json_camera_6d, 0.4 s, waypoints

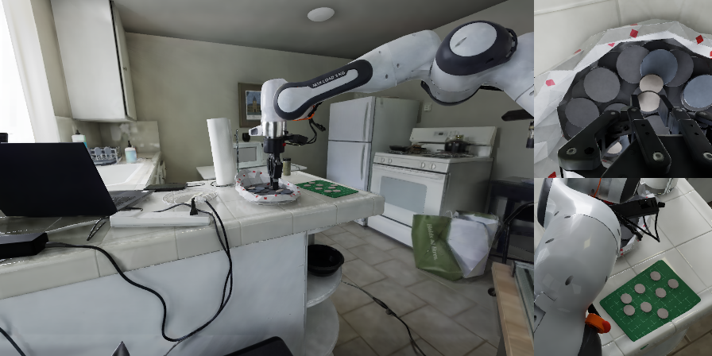R 26 23 805, 2 97 22, 21 21 -95, 29. Camera 237, -2 -98 -21
{"arm": {"position": [0.026, 0.023, 0.805], "rotation": [0.977, -0.063, 0.202, 0.211, 0.213, -0.954], "gripper": 0.029}}

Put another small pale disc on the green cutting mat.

{"arm": {"position": [0.025, 0.002, 0.796], "rotation": [0.978, -0.068, 0.199, 0.208, 0.202, -0.957], "gripper": 0.018}}
